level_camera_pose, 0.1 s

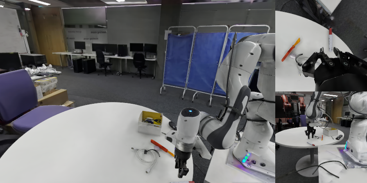R 227 610 470, 1 100 -1, 2 -1 -100, 46. Camera 681, 1 37 93, 100 -4 0
R557652367501600499502499400046

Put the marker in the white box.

R560652366500600501506501400046
